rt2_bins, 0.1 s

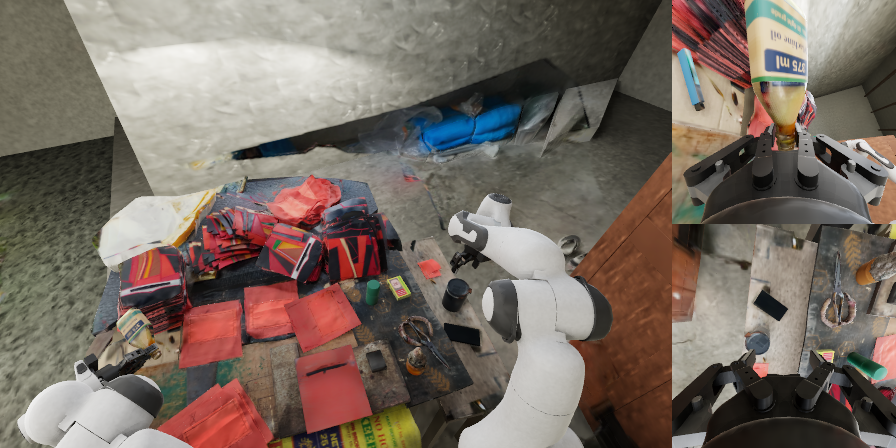R 572 -500 210, -1 9 -100, -12 99 9, 85. L 550 616 128, 63 -73 -27, -8 -40 91, 28. Camera -100 149 1194, 71 -17 -69, -23 -97 0

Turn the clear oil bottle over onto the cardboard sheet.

0 128 128 128 128 128 128 0 125 133 133 109 136 136 254
